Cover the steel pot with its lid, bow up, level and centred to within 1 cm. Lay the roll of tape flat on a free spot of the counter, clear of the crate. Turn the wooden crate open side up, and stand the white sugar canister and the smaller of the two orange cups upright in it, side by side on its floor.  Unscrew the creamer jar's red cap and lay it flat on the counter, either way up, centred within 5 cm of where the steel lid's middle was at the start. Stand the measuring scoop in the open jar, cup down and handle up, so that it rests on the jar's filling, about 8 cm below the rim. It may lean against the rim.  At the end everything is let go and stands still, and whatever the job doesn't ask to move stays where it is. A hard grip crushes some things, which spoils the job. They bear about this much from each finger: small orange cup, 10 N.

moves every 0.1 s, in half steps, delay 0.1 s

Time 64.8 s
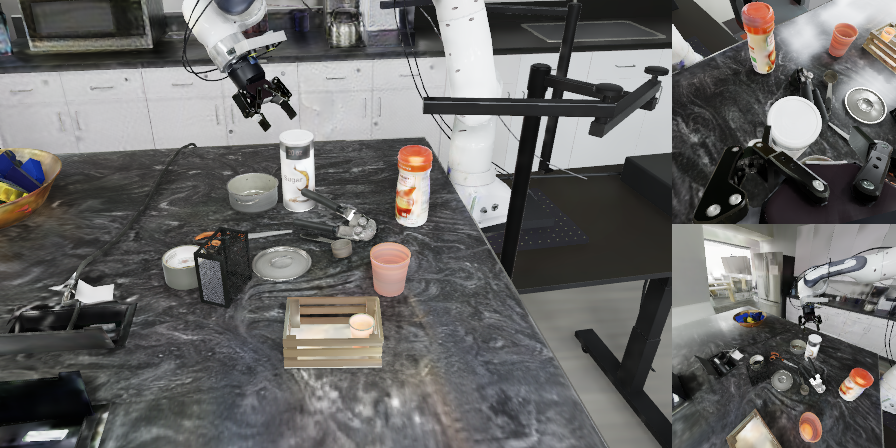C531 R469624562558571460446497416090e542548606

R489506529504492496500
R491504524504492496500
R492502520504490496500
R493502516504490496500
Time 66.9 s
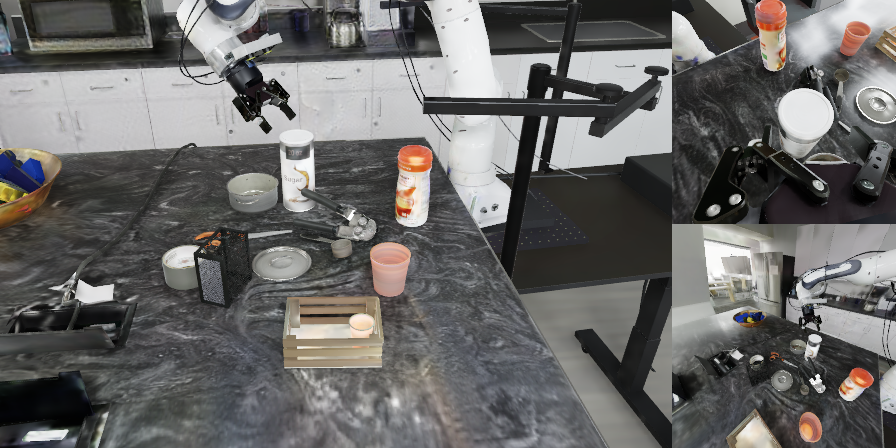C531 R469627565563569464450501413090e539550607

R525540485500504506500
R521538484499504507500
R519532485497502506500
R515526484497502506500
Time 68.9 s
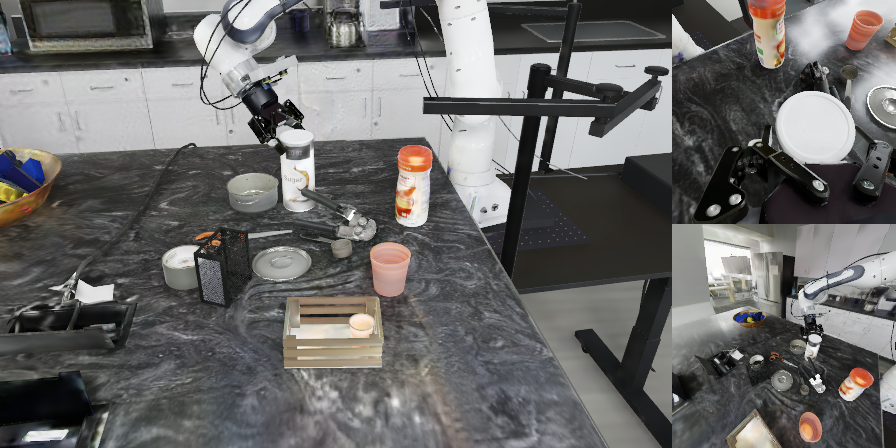C531 R477637561561570463449499414090e544547605

hold
hold
R500500500500500500460
R500500500500500500460
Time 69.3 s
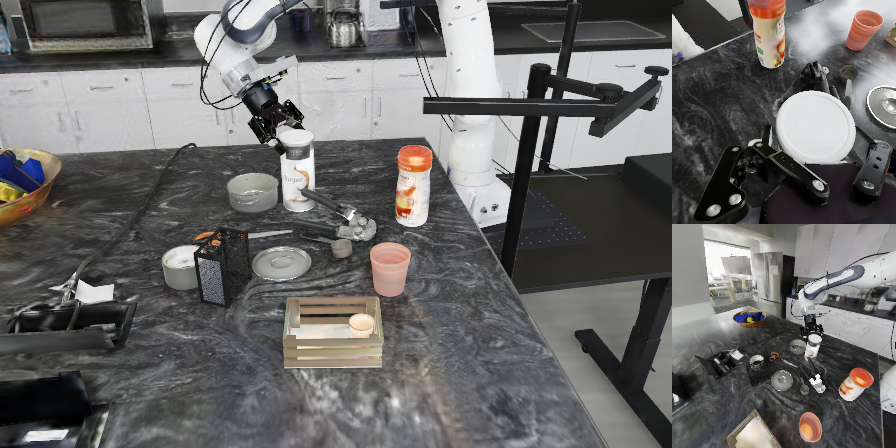C531 R477637561561570463449499414089e544547605

R500500500500500500460
R500500500500500500460
R500500500500500500460
R500500500500500500460
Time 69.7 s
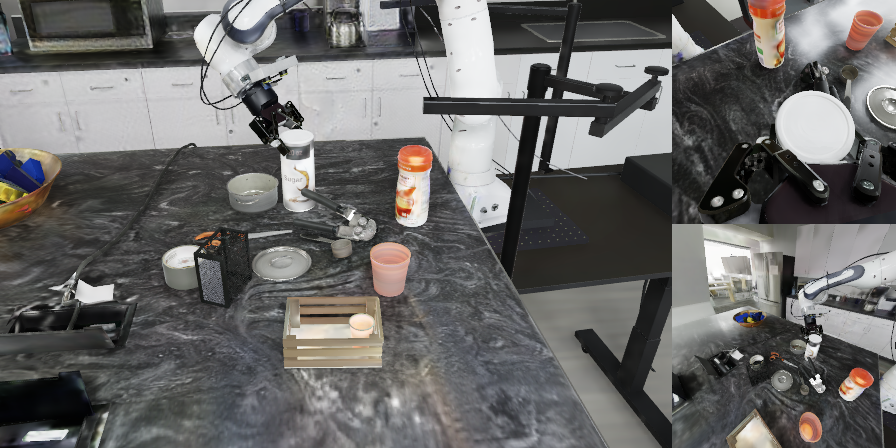C531 R477638561561570463449499414078e545547605

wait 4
R514456497500502500490
R530412495
R530368492501510499490
R530334495501516499490
R523340464504524498490
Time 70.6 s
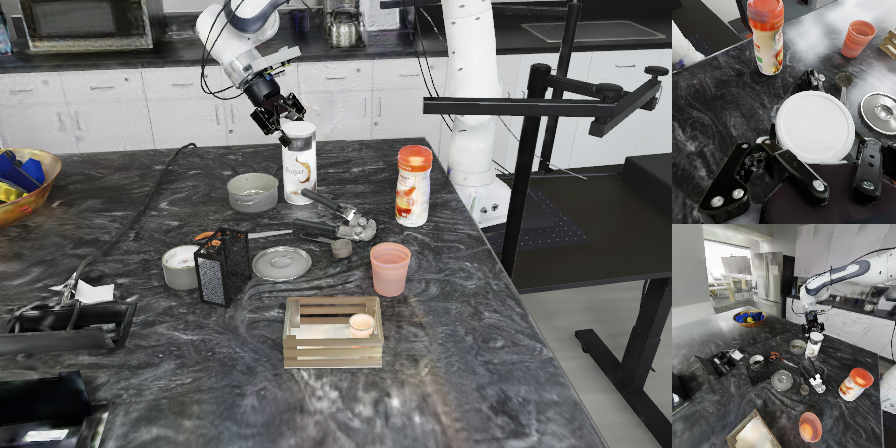C531 R478629560559571461447498415078e549544604

R518356432503530497490
R516400411503528494490
R518436401503524491490
R516464399503520491490
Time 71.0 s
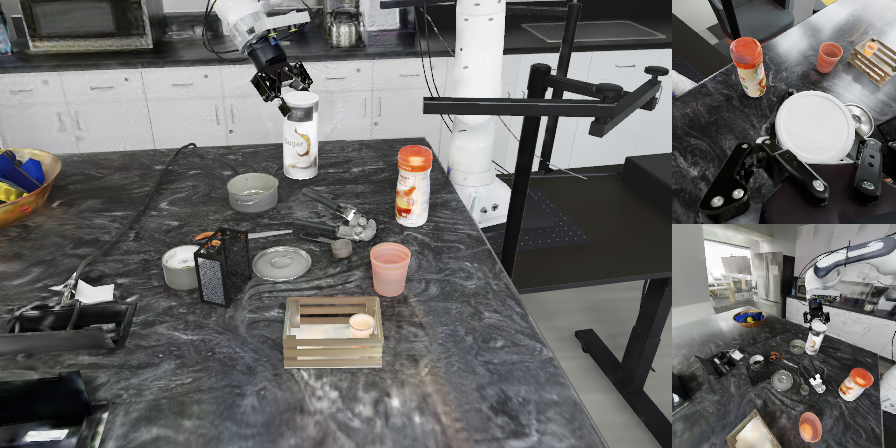C531 R480611551552572454437496422078e559540600

R510482426504516493490
R508490425503516494490
R507488421503518494490
R508486408501520496490
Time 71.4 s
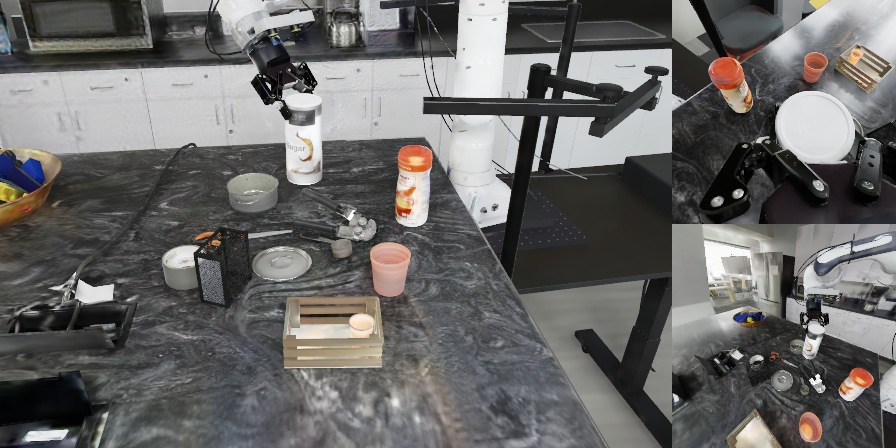C531 R482609538551571451432498427078e561539598

R508486428501516496490
R510484423503516497490
R510484421503518497490
R508482408503520497490
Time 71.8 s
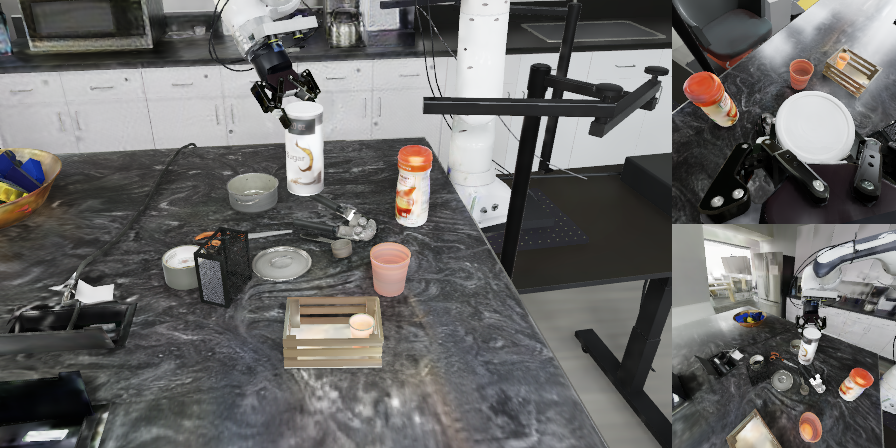C531 R483610527547571448428498431078e562539596

R508484428501516496490
R510484423503516494490
R508484419503518494490
R506482407501520496490
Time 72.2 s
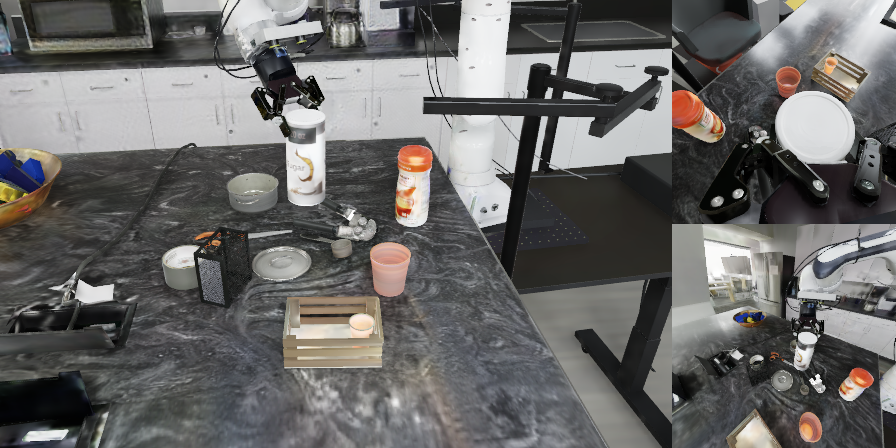C531 R484610516544571445423498436078e564539594

R507482423501516496490
R508482419501514496490
R507482415500516494490
R506480404500518494490
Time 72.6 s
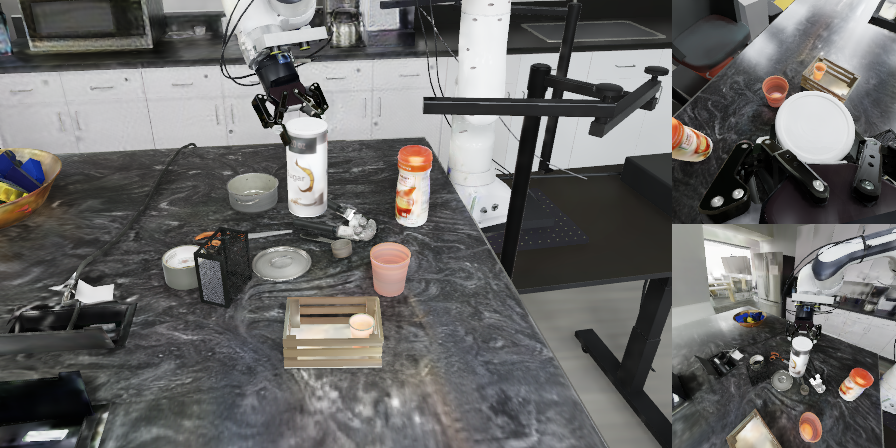C531 R485610504540572443420498441078e564539593

R505482422500516494490
R504484418498516493490
R502484411498516493490
R501486398498518493490
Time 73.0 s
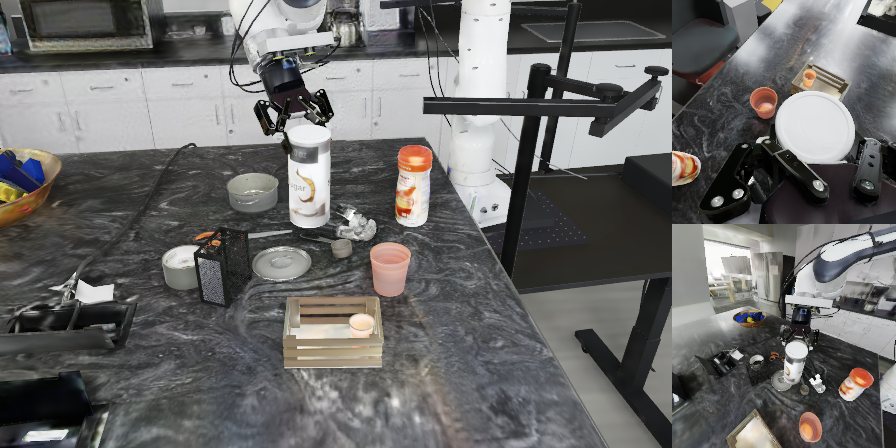C531 R486610494536572441416498446078e565539591

R501484415498514493490
R502484411497514492490
R498484407496516493490
R496484394496518493490
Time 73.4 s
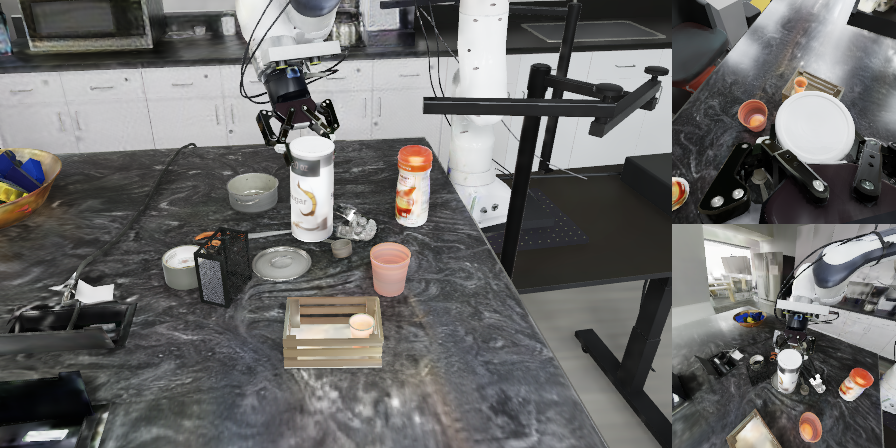C531 R488611483532573439413498452078e564539589

R497480411494514492490
R499482405496514490490
R495482401496516490490
R493484388496518493490
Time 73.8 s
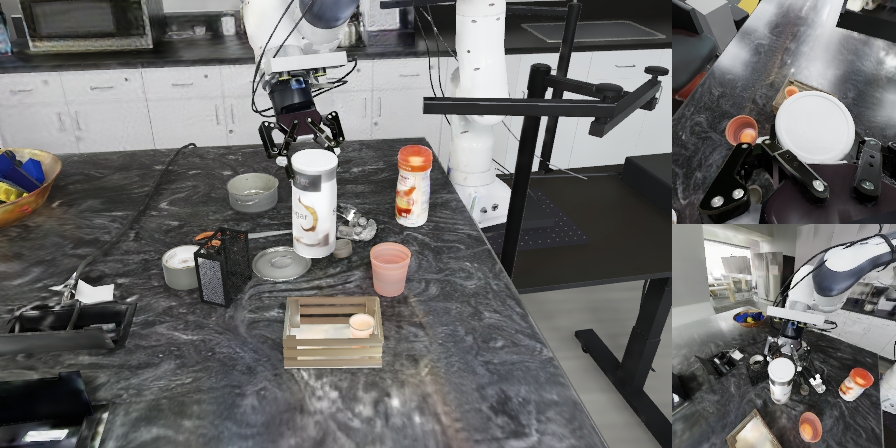C531 R489613472527573437409498458078e562540587

R492482407496512493490
R494486405497512494490
R491490403498514493490
R488492397498514493490
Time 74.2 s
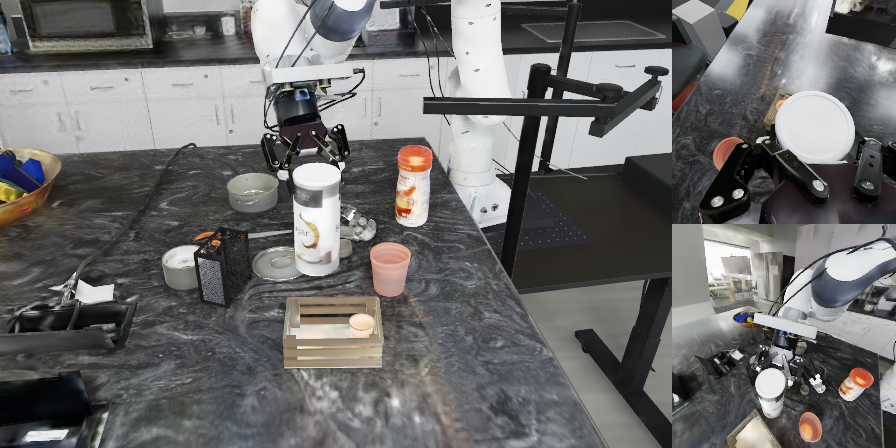C531 R490614460523572434407498464078e559542584

R491490408498512493490
R491488414497510494490
R488486422497510494490
R487484430497510494490
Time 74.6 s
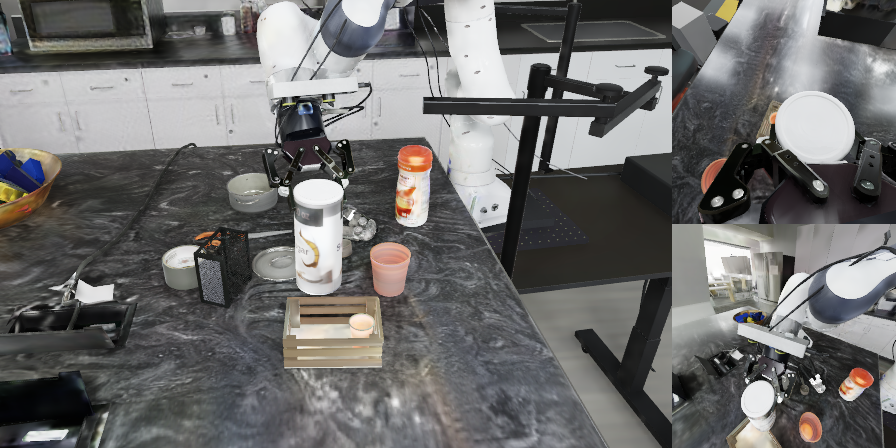C531 R491616450520572434405498469078e555544581

R487482435497510494490
R489482442497508494490
R488482449497508494490
R486482454497506494490
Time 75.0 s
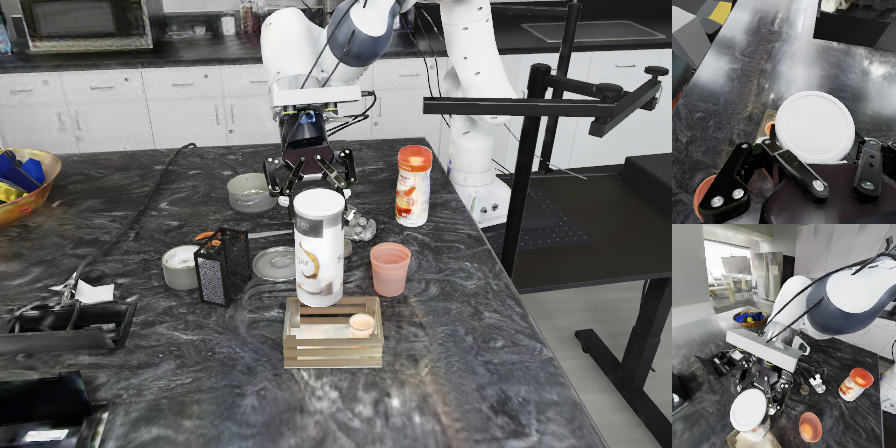C531 R492617444518572433404498472078e552546579

R486482456497506494490
R486482456498506496490
R486482456498508496490
R486480462498506496490
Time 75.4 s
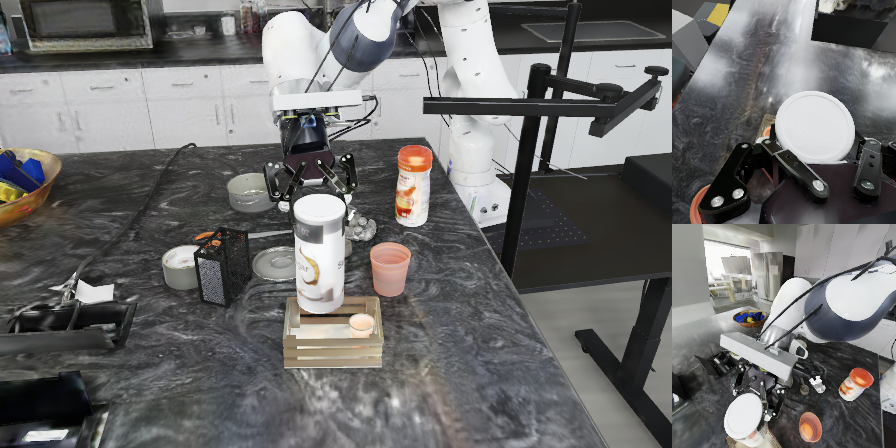C531 R492618441517572432404498473078e551547577

R487480468498504496490
R485480472498504496490
R484478476498504496490
R484478476498504496490
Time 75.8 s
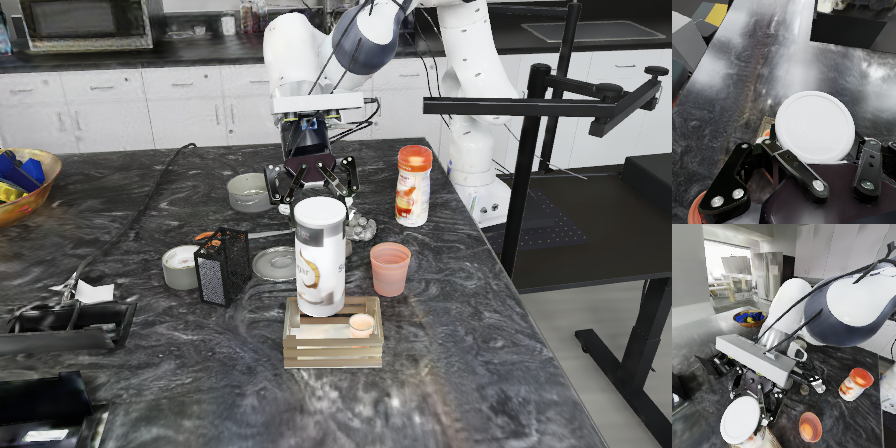C531 R492618439517572432403498474078e550548576

R485478478498504496490
R488480478
R491484483
R496490490
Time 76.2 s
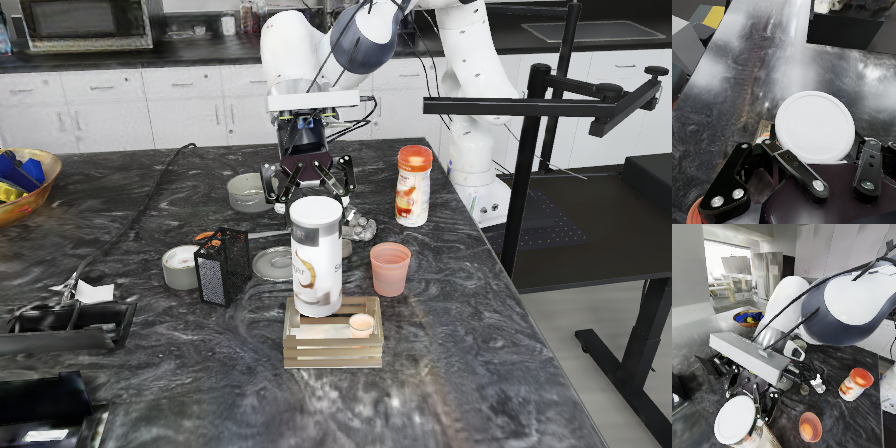C531 R490616437516571432403499476078e549549576

R500494497
R504498501
R507498504
R506500506
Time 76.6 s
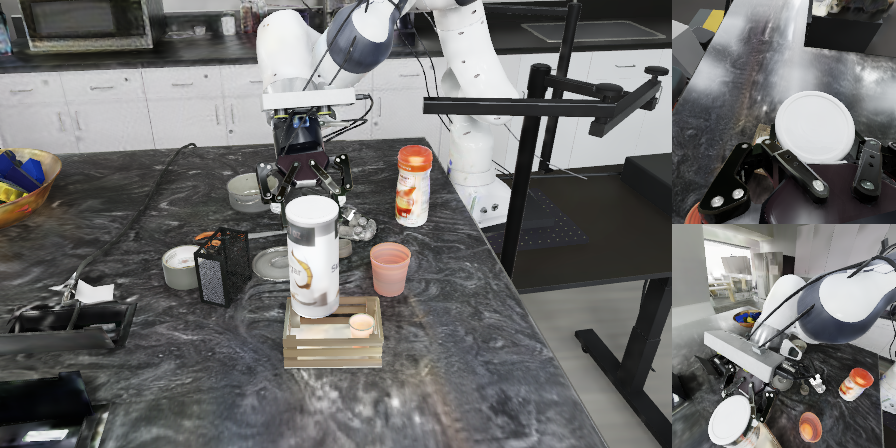C531 R489615436517571431403500476078e548550575

R504500504
R504500504
R502498504
R502498504
R502498504
R502498504
R502528504
R502556504
R502570504
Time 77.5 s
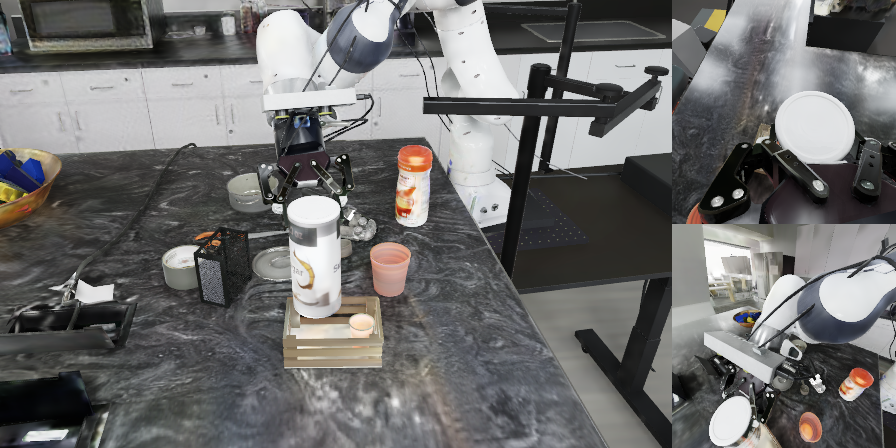C531 R490616436517571432403500476078e547550575

R497580503
R493576499
R493566496494500503490
R494554494494500503490
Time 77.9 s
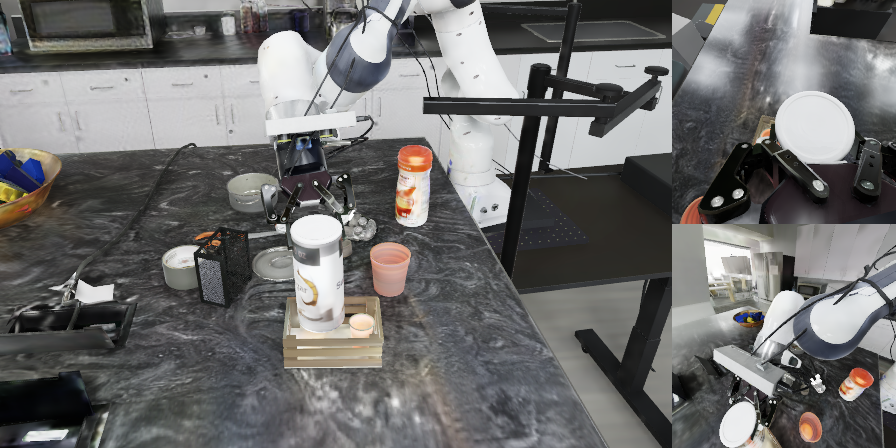C531 R491626437518572433403502476078e546551574

R496542493493500504490
R497534492493502504490
R498524493493502504490
R501522493494502503490
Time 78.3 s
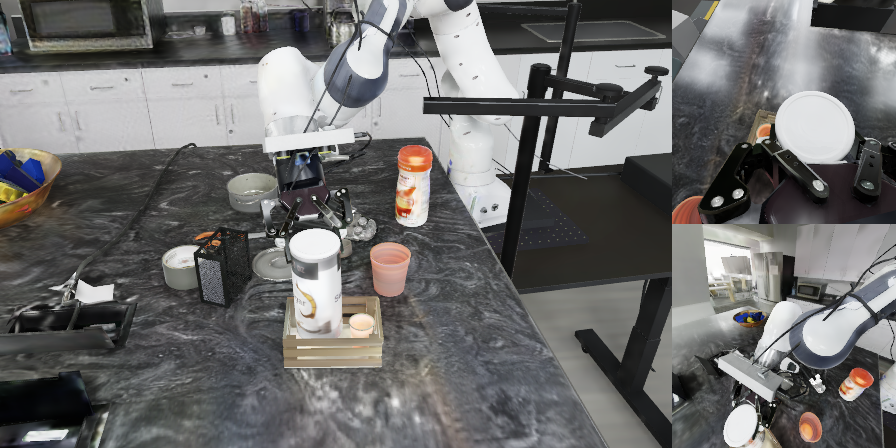C531 R490632437518572433403502475078e544553573

R501524493494500503490
R500526492494500503490
R500530492493500504490
R500526492493502504490
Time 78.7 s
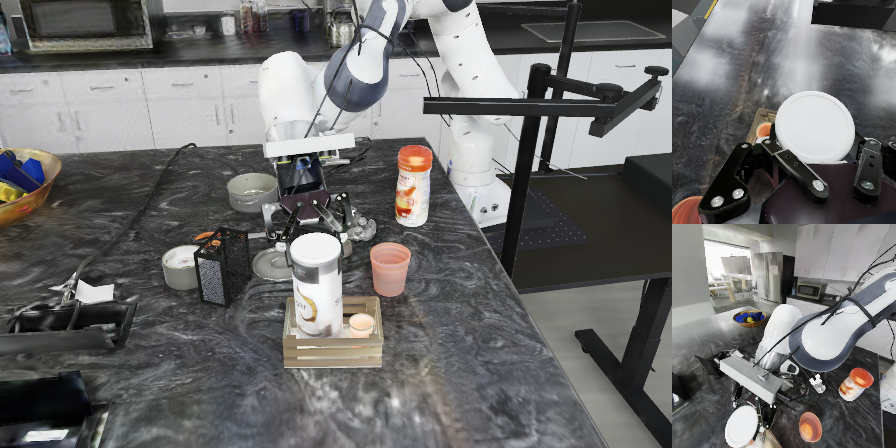C531 R490634438518573434403502475078e543553573

R500520492492502503490
R500514492493502502490
R500510494494500503490
R500508494494500503490
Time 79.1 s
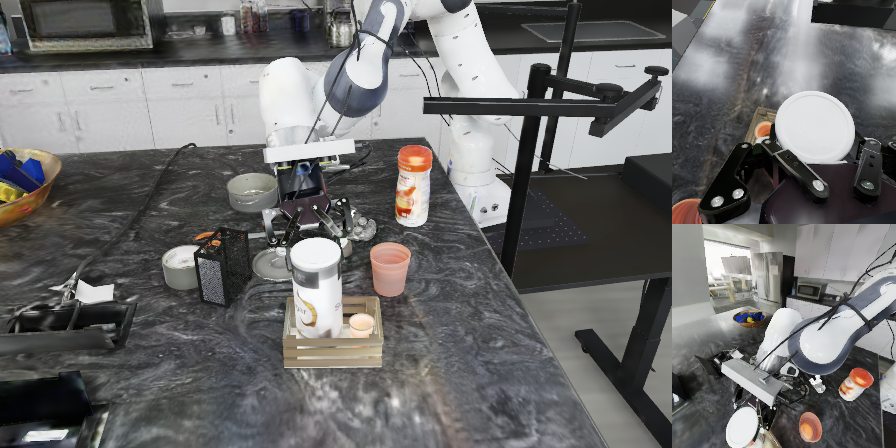C531 R490636437518572433403502476078e542554573

R500508494494500503490
R500508494
R501508496
R500504497
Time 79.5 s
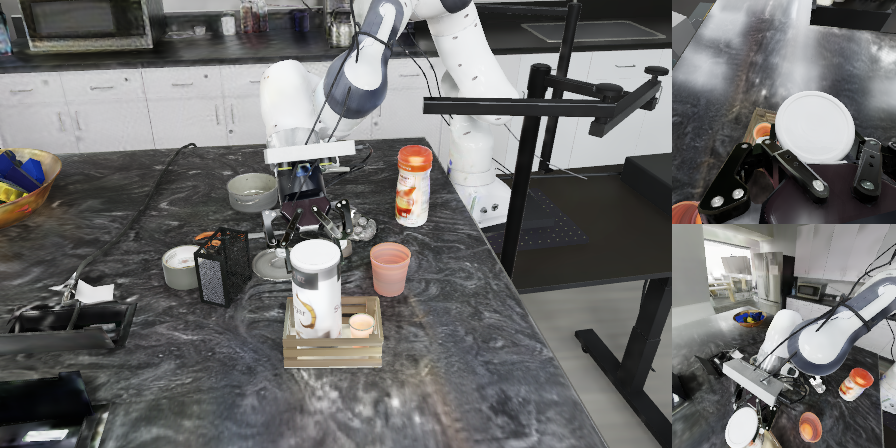C531 R490636437518571432403501476078e542554573

hold
hold
hold
R500500500500500500514
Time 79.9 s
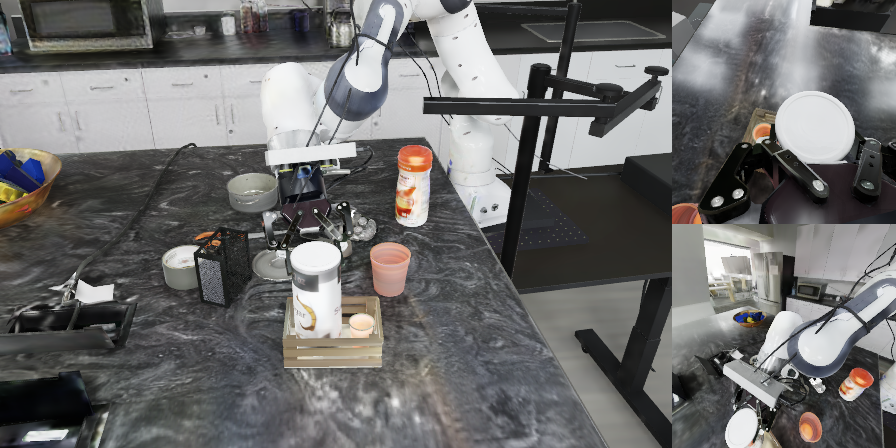C531 R490637437517571431403500476078e542554573

R500500500500500500513
R500500500500500500513
R501500501500500500507
R502504504
